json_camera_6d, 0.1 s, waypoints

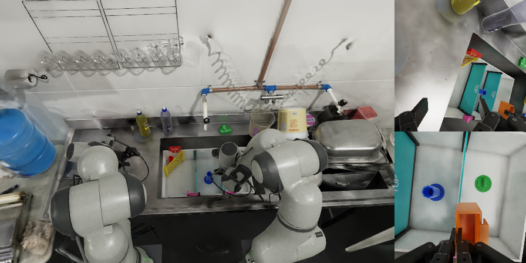R 159 242 1340, 6 47 88, 98 -19 3, 4. L -326 144 1216, 50 17 85, 72 -63 -29, 79. Camera 1250, 0 -56 -83
{"right": {"position": [0.159, 0.242, 1.340], "rotation": [-0.188, -0.864, 0.468, 0.980, -0.194, 0.035], "gripper": 0.004}, "left": {"position": [-0.326, 0.144, 1.216], "rotation": [-0.481, -0.759, 0.438, 0.722, -0.627, -0.294], "gripper": 0.079}}

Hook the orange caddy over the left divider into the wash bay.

{"right": {"position": [0.144, 0.238, 1.335], "rotation": [-0.193, -0.857, 0.478, 0.979, -0.198, 0.041], "gripper": 0.000}, "left": {"position": [-0.326, 0.144, 1.216], "rotation": [-0.487, -0.757, 0.435, 0.718, -0.631, -0.294], "gripper": 0.080}}
